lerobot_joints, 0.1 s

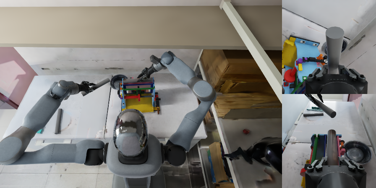R joints -118 -60 84 68 82 -11 -67, 566 -7 286, -4 71 -71, 100 6 1, 31. L joints 45 27 -22 -111 104 -24 -37, 489 305 303, 61 -42 -67, 75 58 31, 29. Camera -174 -43 1177, 56 1 -83, 1 -100 -1
{"right_j1.pos": -117.7, "right_j2.pos": -60.3, "right_j3.pos": 83.7, "right_j4.pos": 68.0, "right_j5.pos": 81.7, "right_j6.pos": -10.9, "right_j7.pos": -66.8, "right_grip.pos": 30, "left_j1.pos": 45.4, "left_j2.pos": 26.6, "left_j3.pos": -22.1, "left_j4.pos": -111.0, "left_j5.pos": 104.3, "left_j6.pos": -24.2, "left_j7.pos": -36.6, "left_grip.pos": 28}

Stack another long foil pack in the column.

{"right_j1.pos": -117.9, "right_j2.pos": -60.0, "right_j3.pos": 83.5, "right_j4.pos": 68.5, "right_j5.pos": 81.5, "right_j6.pos": -10.6, "right_j7.pos": -66.3, "right_grip.pos": 23, "left_j1.pos": 45.4, "left_j2.pos": 26.6, "left_j3.pos": -22.1, "left_j4.pos": -111.0, "left_j5.pos": 104.3, "left_j6.pos": -24.1, "left_j7.pos": -36.6, "left_grip.pos": 21}
